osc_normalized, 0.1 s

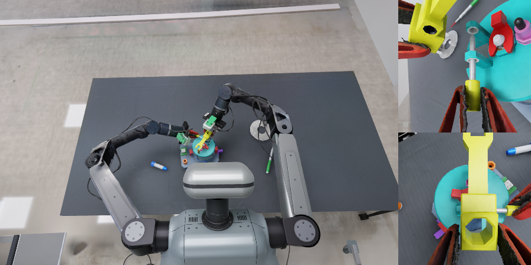R 442 2 224, -49 35 -80, 58 82 0, 28. L 455 66 179, -2 -87 -49, -58 41 -70, 13. Camera 23 44 1189, 40 1 -92, -3 -100 -2

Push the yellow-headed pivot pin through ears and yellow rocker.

[0.000, 0.000, 0.000, 0.000, 0.000, 0.000, 1.00, 0.006, 0.006, 0.000, 0.000, 0.000, 0.000, 1.00]
